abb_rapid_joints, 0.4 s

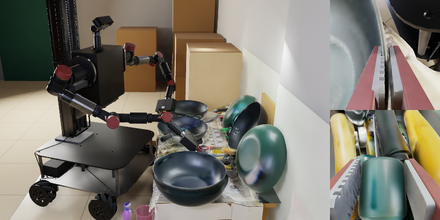R joints 145 -111 -112 -28 -22 41 28, 645 -44 70, 78 6 -62, 19 -97 14, 31. L joints 16 18 30 -105 47 -33 -58, 271 300 80, 1 -68 -73, -91 29 -28, 3. Camera 978 -1620 909, -32 88 -34, 94 34 0
T_ROB_R: MoveAbsJ [145.4,-111.1,-111.9,-28.5,-22.3,40.9,27.9], vmax, fine, tool0;
T_ROB_R: g_MoveTo 31.0;
T_ROB_L: MoveAbsJ [16.3,18.3,30.0,-105.2,47.0,-32.9,-58.4], vmax, fine, tool0;
T_ROB_L: g_MoveTo 3.1;

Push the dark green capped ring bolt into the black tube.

T_ROB_R: MoveAbsJ [141.7,-110.1,-111.6,-41.0,-21.9,45.6,23.9], vmax, fine, tool0;
T_ROB_R: g_MoveTo 0.0;
T_ROB_L: MoveAbsJ [16.1,18.0,29.9,-105.3,47.0,-32.9,-58.5], vmax, fine, tool0;
T_ROB_L: g_MoveTo 0.0;
